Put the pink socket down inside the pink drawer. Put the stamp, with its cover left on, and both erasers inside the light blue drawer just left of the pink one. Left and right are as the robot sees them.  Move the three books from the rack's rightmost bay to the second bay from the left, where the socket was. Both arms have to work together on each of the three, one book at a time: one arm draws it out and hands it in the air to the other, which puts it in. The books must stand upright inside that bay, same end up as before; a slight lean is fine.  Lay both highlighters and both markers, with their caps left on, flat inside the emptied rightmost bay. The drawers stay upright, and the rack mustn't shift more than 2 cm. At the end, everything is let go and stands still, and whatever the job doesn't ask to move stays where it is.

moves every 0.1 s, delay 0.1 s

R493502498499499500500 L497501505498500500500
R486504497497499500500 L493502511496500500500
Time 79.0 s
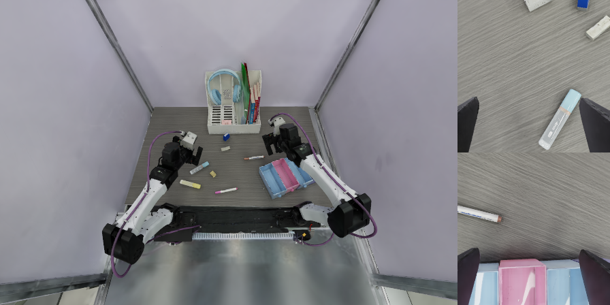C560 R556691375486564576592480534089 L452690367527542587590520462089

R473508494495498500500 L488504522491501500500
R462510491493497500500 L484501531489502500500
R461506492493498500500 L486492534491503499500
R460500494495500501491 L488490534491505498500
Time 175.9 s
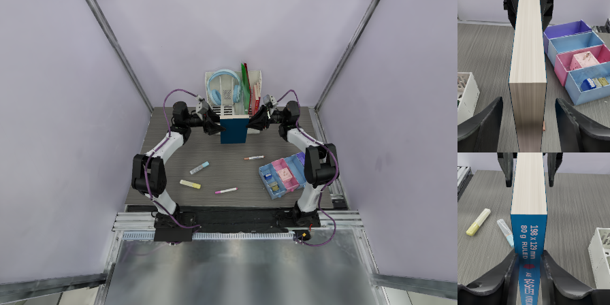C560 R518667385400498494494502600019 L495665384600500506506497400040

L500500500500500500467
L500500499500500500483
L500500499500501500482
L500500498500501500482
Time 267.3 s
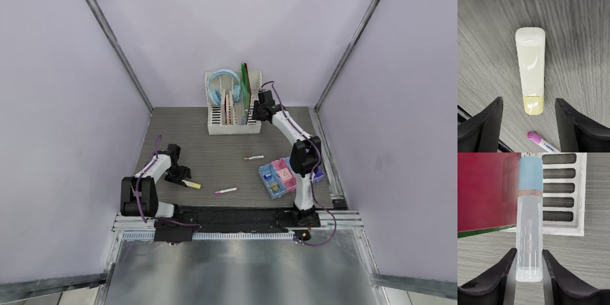C560 R533698424481570569597523504022 L439731338500600498529502596046

R500506508495499499490
R499504506495499499490
R500504504496499499490
R500505503496499499490
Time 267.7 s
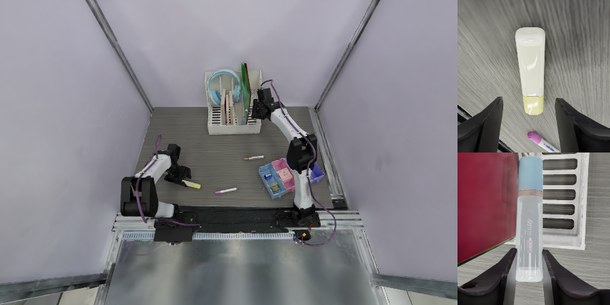C560 R533701428480572567597523504022 L439731338500600498529502596046

R501506503496499499490
R500505505496499499490
R501504503496499499490
R501503500496499499490
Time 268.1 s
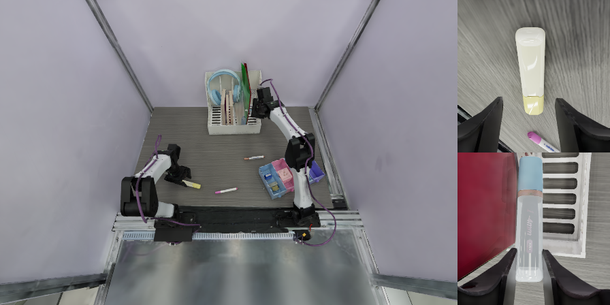C560 R532702431480573566597523504022 L439731338500600498529502596046

R501502496497500499490
R501501496497500499490
R501500497
R501500497
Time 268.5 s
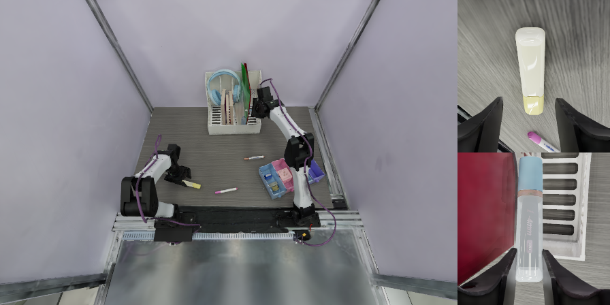C560 R533702431480574565597523504022 L439731338500600498529502596046

R501500497
R500502498
R501503499
R500502500
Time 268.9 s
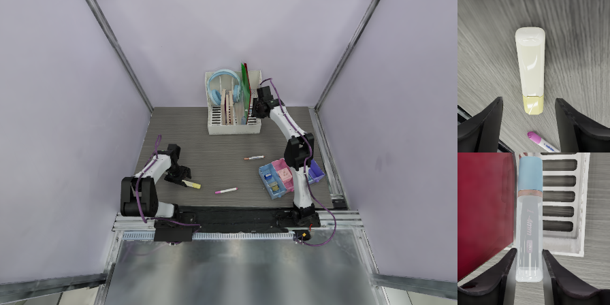C560 R533702430480575564597523504022 L439731338500600498529502596046

hold
hold
R499498501
R499498501
R500498501
R500498501
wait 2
R499503503 L500503502500498500500
R499506506500499500490 L500506503500497500500
R498512512499498500490 L500511503499497500500
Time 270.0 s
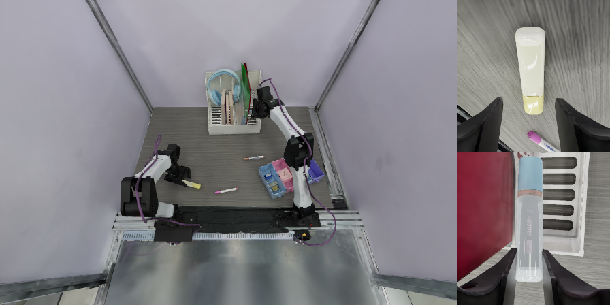C560 R533703430480575563597522503022 L439731338500600498529502596046

R497518517498498500490 L500514502499497500500
R497524518497497499490 L500518502499497500500
R499528515495497499490 L500519501
R499524509495497499490 L500517502
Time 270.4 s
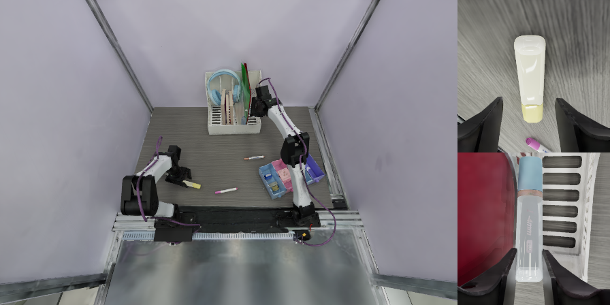C560 R532707436479575563597523505022 L440734338500600498528502596046

R499518505496497499490 L500514503
R500510500497498499490 L500510504
R500504498498498499490 L500507503
R500502497 L500505502
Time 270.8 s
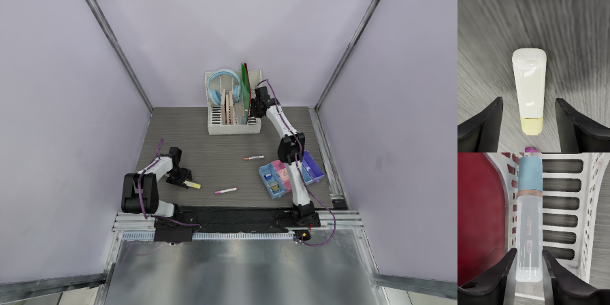C560 R532712439478576561597523506022 L440737338500600499528501596046

R500502497 L500504500
R501504497 L500504499
R501504497 L500504499
R501505498 L500503499
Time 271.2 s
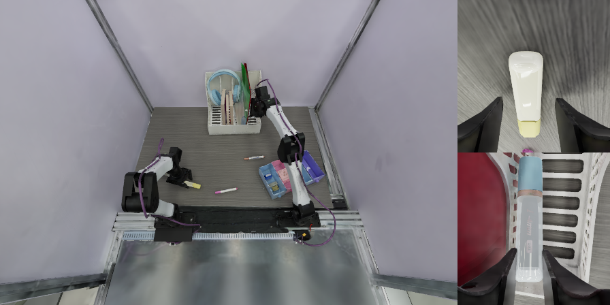C560 R531712439478577561597523506022 L440738339500600499527501596046

R500506498
R500511499
R500516500498500499490
R500520501
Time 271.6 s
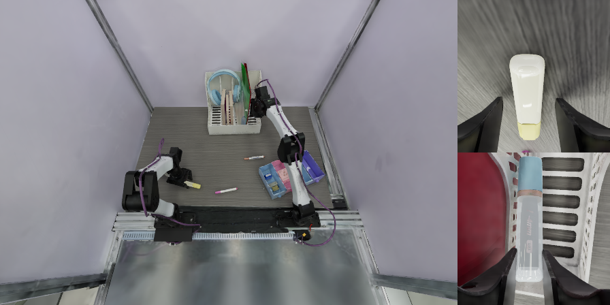C560 R532713439478577560597522507022 L440738339500600498526502597046

R500519503498500500490
R500516503
R500515503
R499512503
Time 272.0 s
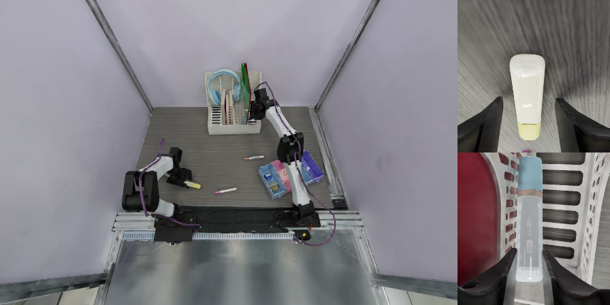C560 R532717438479579557597522506022 L440738339500600498526502597046

R499510504
R499510503
R500509503
R500509504501500501490
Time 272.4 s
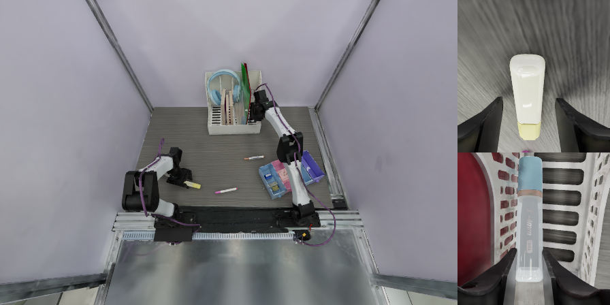C560 R531720438479580556597522506022 L440738339500600498526502597046

R500506504
R499503504
R499502504
R499502504
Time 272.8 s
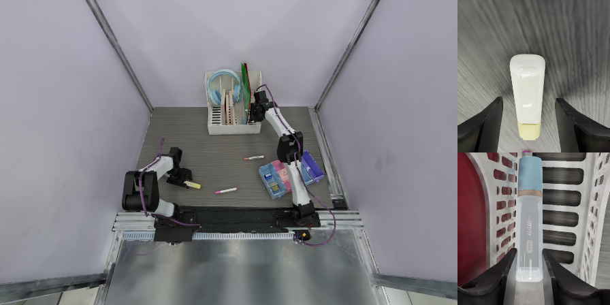C560 R532721438478580556597522506022 L440738339500600498526502597046

R499502504
R499502504
R499502503
R499502502
R500503500
R501504499
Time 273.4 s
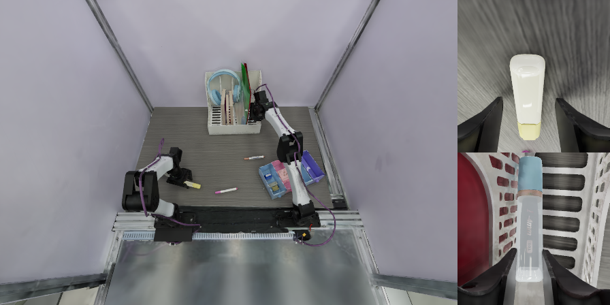C560 R531721440478579558597523506022 L440738339500600498526502597046

R501504498
hold
hold
hold
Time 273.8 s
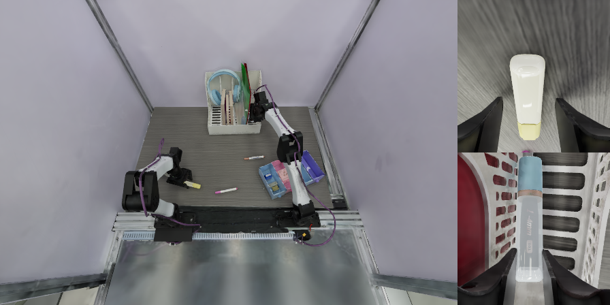C560 R531722439478579557597523506022 L440738339500600498526502597046

R500498499
R500498500
R500497500
R500496500
R500497500
R500497500500500500514 L500499500500500500460
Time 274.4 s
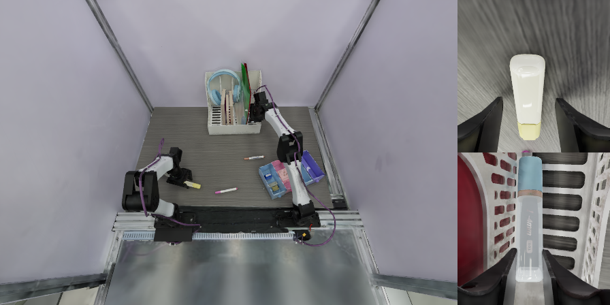C560 R531723439478579557597523506022 L440738339500600498526502597046

R500497500500500500510 L500499500500500500460
R500497500500500500509 L500500500500500500467
R500497500 L500500501500500500479
R500497500 L500500500500500500479
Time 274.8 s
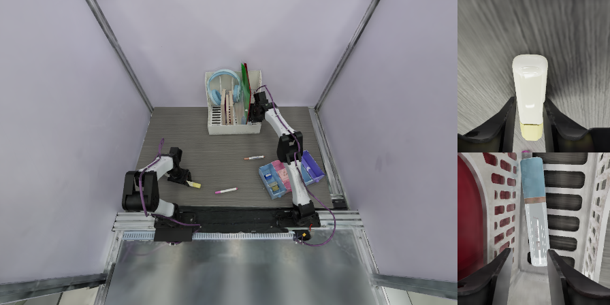C560 R531723439478579557597523506032 L440738339500600498526502597022

R500497500 L500500500500500500479
hold
hold
R500503498
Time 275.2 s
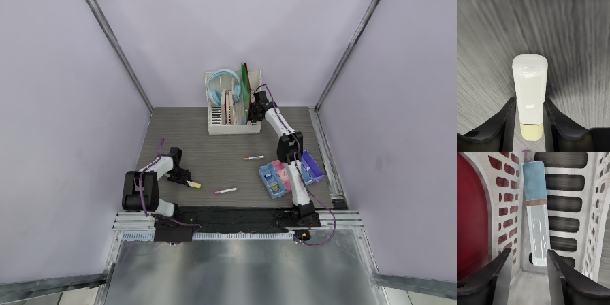C560 R531721440478579558597523506032 L440738339500600498526502597022

R500504498
R500500498 L500494501
R501495497 L500489501
R501484494501500500500 L504479504500503501490
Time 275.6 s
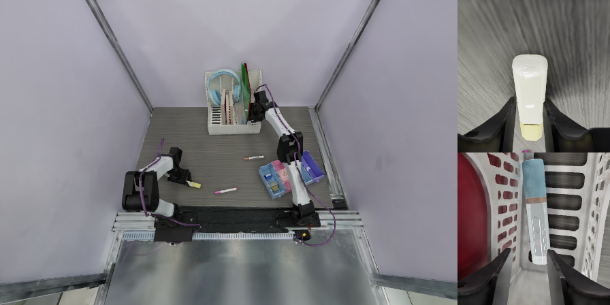C560 R531721439478579557597523506032 L440738339500600498526502597022

R502473492 L509469508501506502490
R502460489503500500500 L518461518503512504490
R504447486504501500500 L525459522503517505490
R504434481506501501500 L529462522502521507490
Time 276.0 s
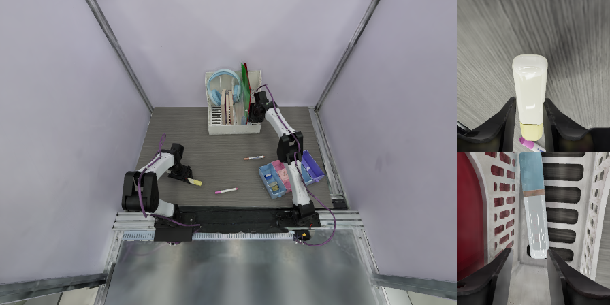C560 R532721437479581555597522506032 L443732342499600500532500595022

R506428477508501501500 L528467520501521509490
R506434468508501501500 L525474517500521510490
R506445462508501501500 L522476516501520510490
R503459466507501500500 L516479514501517509490
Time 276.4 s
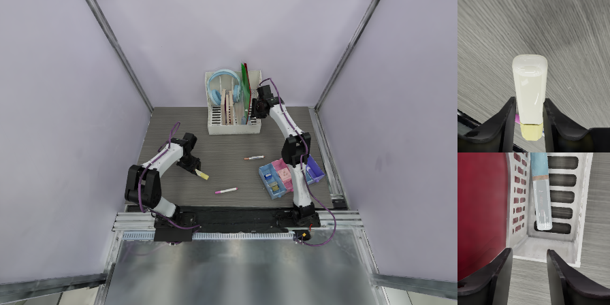C560 R534705430478578558597523507032 L454722350496600505552498586022

R495468468511501500500 L515479515502516508490
R488474468513500500500 L515480515502516508490
R485481464514499500500 L516480515502516508490
R481480465516498501500 L517480516503517508490
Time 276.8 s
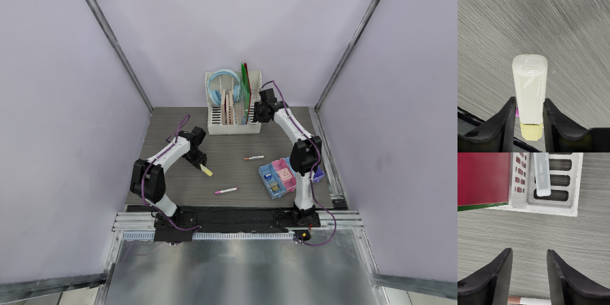C560 R535700417479578559598520508032 L461717355493599508564499577022

R479479469519498501500 L516481516503517508490
R478483469520499501500 L516481516503517508490
R482484480517500502500 L511485512503513507490
R482486480517500502504 L510486511503512506490
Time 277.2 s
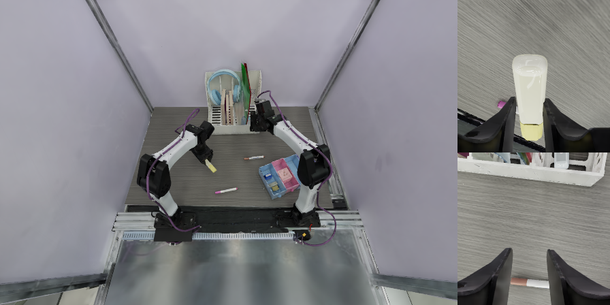C560 R529700403477573565597517516032 L468713360491599512575499566022

R483487480518500503500 L509487511503512506490
R482492470518499502500 L512485515504513506490
R484489476515499502500 L511488513503511506490
R483485478517500503505 L507491509503509505490
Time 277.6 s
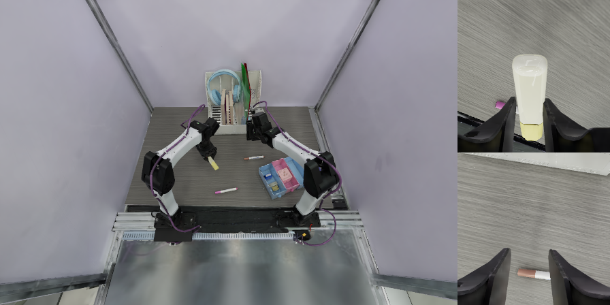C560 R524702394474567570597514522035 L472710363490598516582499558022

R483485478517500504505 L504492506502507505490
R483492467517500503500 L503492507502506505490
R485491474514500503500 L503492507503505504490
R485489476516500504500 L502494506503504504490
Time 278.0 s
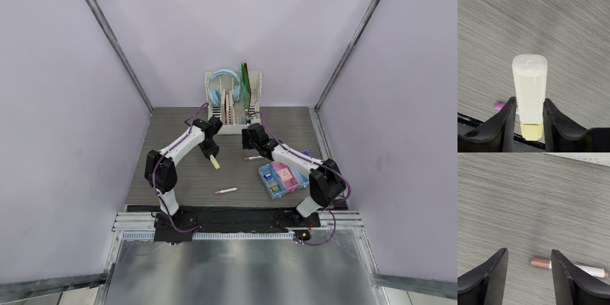C560 R519702384471560575595511528040 L474709365489598517585500553022

R486489476516501505500 L500495503502503504490
R484494467517500504500 L499495504502503503490
R486492474514500504500 L499495504502502503490
R486490476515500505507 L500495504502502503490
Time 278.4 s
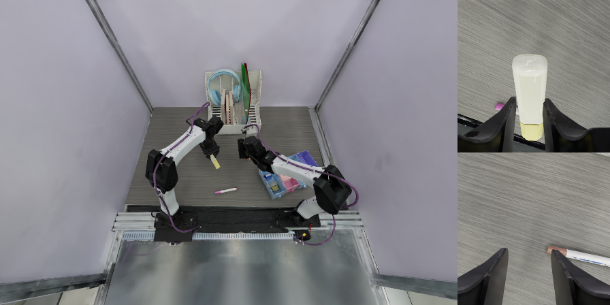C560 R513704373467553578594508534040 L474709365489598517586501552022

R487490476515501506507 L500495503502502502490
R485494466516500505506 L500497502
R487492473513500505500
R488491475514501506500
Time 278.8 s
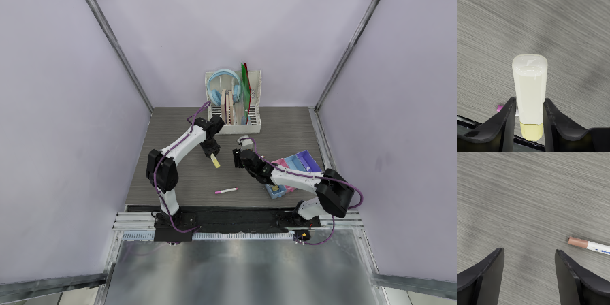C560 R508705363463545581592506539046 L474708366487597519587501550022

R489490476515501506500
R486494466516500506500
R489494473513500505500
R489493476513501506500
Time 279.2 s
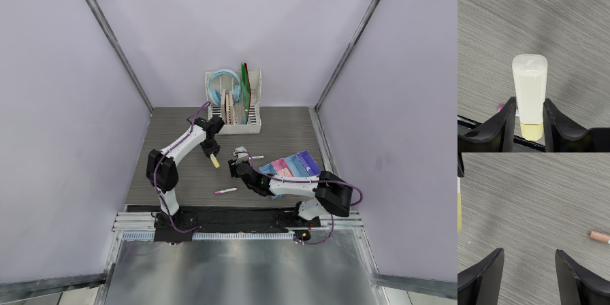C560 R502706353457536583589503545047 L474708366487597519587502550022

R489495477513501506500
R486502470513500505500
R491504477510500503500
R492502485509502504500
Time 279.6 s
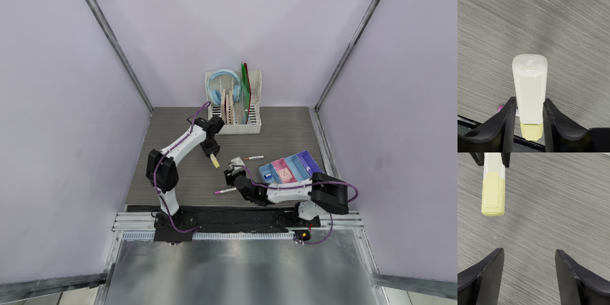C560 R497705345453527584587501548047 L474708366487597519587502550022

R492499491509502505500
R490501489509501505500
R492502489507500504500
R495500496506501504500
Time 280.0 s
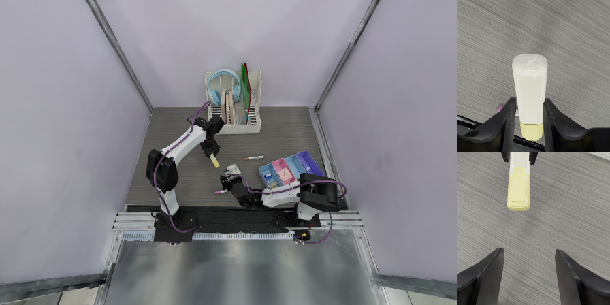C560 R491707340450520584586498551047 L474708366487597519587502550022

R497498502504502504500
R497500504504502503500
R496500504503502502500
R497498504503502503500
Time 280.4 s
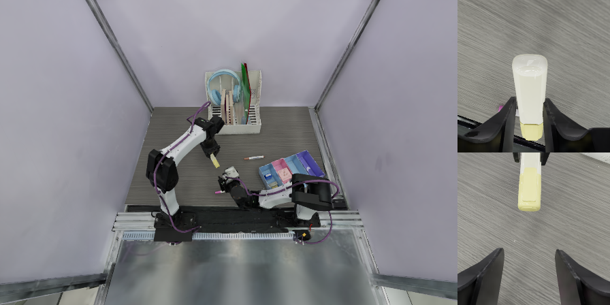C560 R489708340449517585586498552047 L474708366487597519587502550022

R497495506502502504500
R496493509502502505500
R496492508502502504500
R497493506501501504500
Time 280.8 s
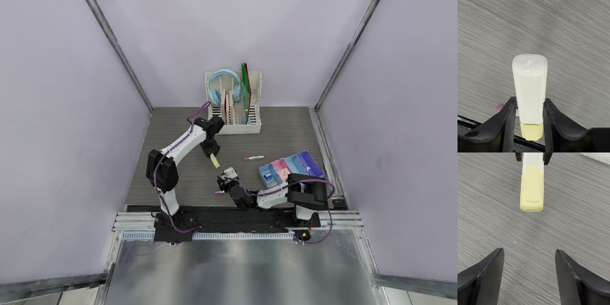C560 R488710340449516585586496552047 L474708366487597519587502550022

R498494502501501503500
R498495501501500503500
R498495500501500503500
R498495500501500503500
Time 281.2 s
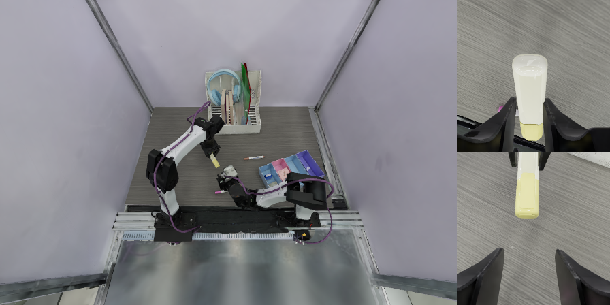C560 R488709342451515586586497550047 L474708366487597519587502550022

R499496500501500503500
R499497500
hold
hold
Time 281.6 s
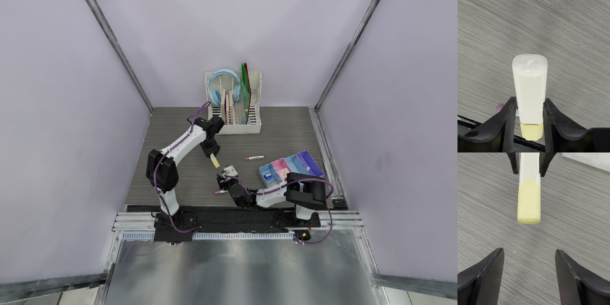C560 R487708343450513586586499550047 L474708366487597519587502550022

R501502499
R501502499
R501502499
R501502499
R501502499
R501502499
R501502499
R499502504
R496502508499500499500
R492502513
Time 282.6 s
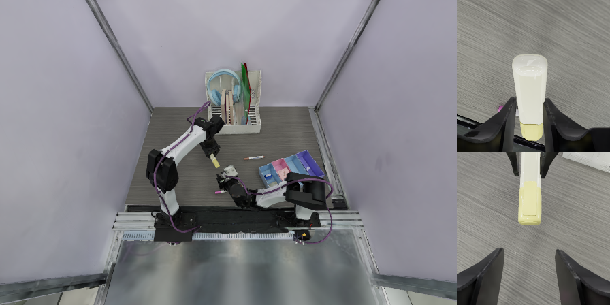C560 R487708343450513586586499550047 L474708366487597519587502550022

R488499518498500499500
R487498519
R488500517
R490503515
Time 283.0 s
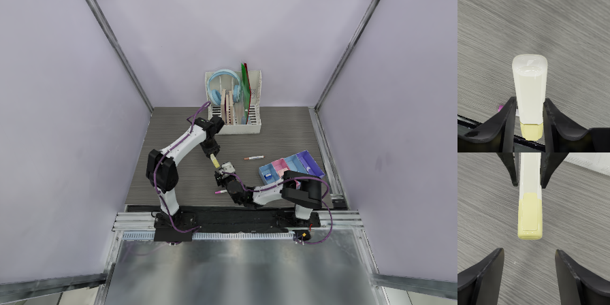C560 R484707347451513586587499549047 L474708366487597519587502550022

R491505514
R492503510
R492501509
R493500509
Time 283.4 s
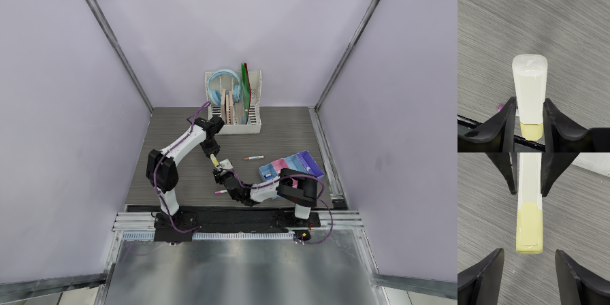C560 R482709351451514586587499550047 L474708366487597519587502550022

R493500511
R494500509
R495500510
R495500510
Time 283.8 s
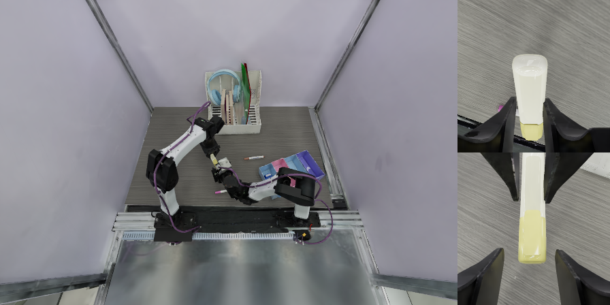C560 R481709352451514586587499550047 L474708366487597519587502550022

R495500508
R496500506
R497499504
R498499504
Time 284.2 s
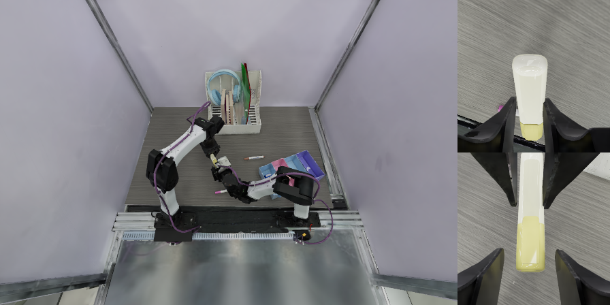C560 R480709354451515586587499550047 L474708366487597519587502550022

R498499504
R498499503
R498499502
hold
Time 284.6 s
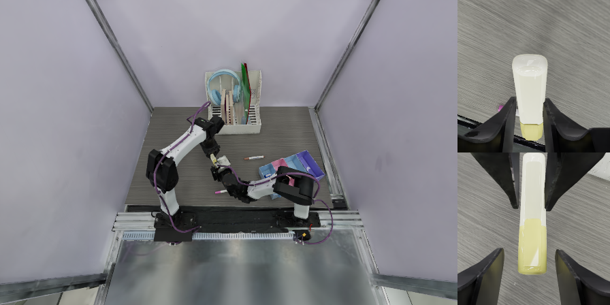C560 R480709354450515585586499550047 L474708366487597519587502550022

hold
hold
hold
hold
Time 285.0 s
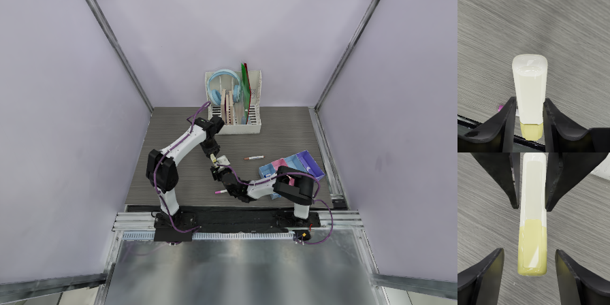C560 R479709354450516585586498551047 L474708366487597519587502550022

hold
R500499500500500501460
R500499500500500501460
R500499500500500501464
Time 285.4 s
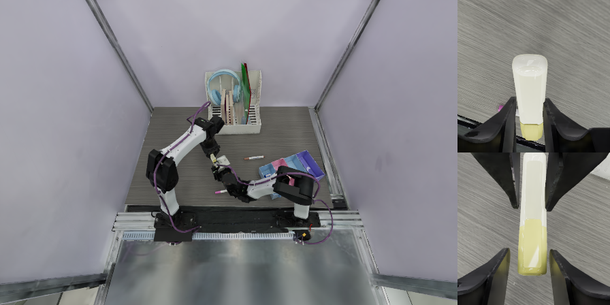C560 R479709354450516585586498551037 L474708366487597519587502550022

R500499500500500501479
R500499500500500501479
R500499500500500501479
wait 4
L501500500500500500521
L501500500500500500521
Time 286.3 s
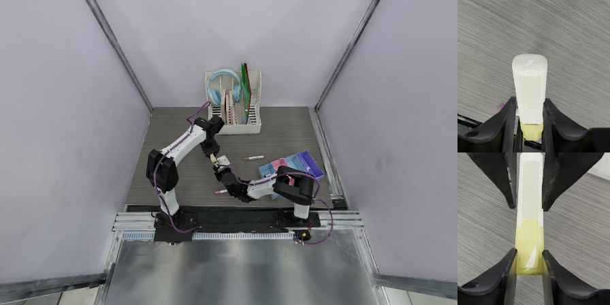C560 R480709355451516586586498550022 L474708366487597519587502550022

L500500500500500500519
hold
hold
hold
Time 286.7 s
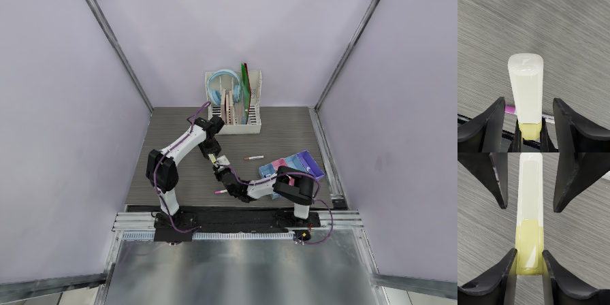C560 R479709354450516585586498551022 L474708365487597519587502550042

hold
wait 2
L499496501
L499493501
L495484504
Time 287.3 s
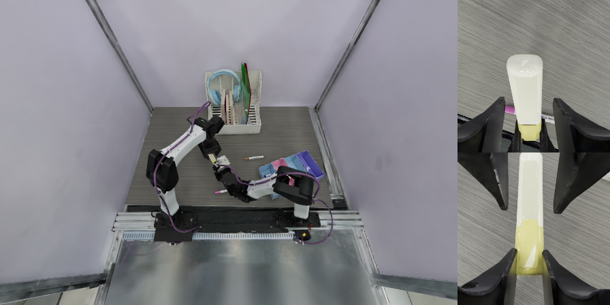C560 R479709354450515585586499551022 L474707366487597519587502550042

L491478505
L478476506
L466478507497500502500
L454487501496500503500
